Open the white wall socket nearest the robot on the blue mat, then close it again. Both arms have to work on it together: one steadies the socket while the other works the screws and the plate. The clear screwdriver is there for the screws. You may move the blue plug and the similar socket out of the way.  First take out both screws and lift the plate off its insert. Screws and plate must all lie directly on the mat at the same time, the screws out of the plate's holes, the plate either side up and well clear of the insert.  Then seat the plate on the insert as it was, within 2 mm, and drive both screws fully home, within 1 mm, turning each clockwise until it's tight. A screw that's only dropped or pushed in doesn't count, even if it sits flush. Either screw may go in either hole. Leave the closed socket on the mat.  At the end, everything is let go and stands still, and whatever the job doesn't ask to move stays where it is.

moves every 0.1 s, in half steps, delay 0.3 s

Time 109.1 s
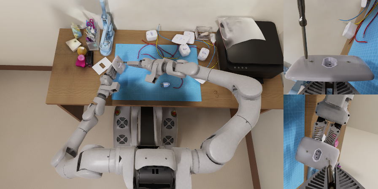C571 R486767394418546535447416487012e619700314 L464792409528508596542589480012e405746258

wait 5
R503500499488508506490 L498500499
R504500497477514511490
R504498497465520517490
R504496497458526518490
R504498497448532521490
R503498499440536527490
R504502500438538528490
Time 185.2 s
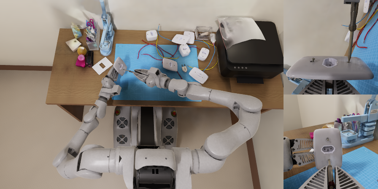C571 R493783388423541549553500585012e626719300 L466791406530501595544589485012e407748257

R498500499536480482490
R498498499535478483490
R500498500535478483490
R500498500536478482490
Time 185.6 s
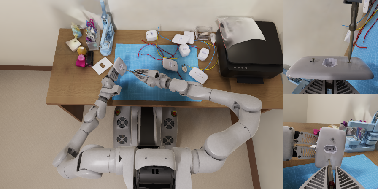C571 R494783387421540547541476588012e626718300 L466792406530502595544589485012e407748257

R499498497536480482490
R499498497535480483490
R501498498535478483490
R501498498536478482490
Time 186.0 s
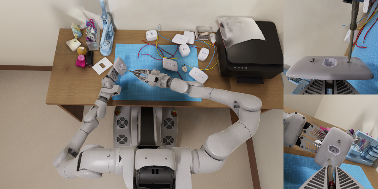C571 R494784387419538545522449583012e626718301 L466792406530502595544589485012e407748257

R498498499536478482490
R498498499535478483490
R498498499535478483490
R498498499536478482490
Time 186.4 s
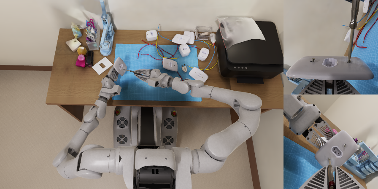C571 R495784387418538543502427568012e626716302 L466792406530502595544589485012e407748257

R496498498536478482490
R496498498536478482490
R497500496527482486490
R499500497519488489490
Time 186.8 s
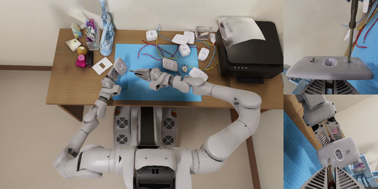C571 R495784388416538539482413546012e626715303 L466792406530502595544589485012e407748257

R497498496498500499490
R496498498480510510490
R497498496464520520490
R497500496452528526490
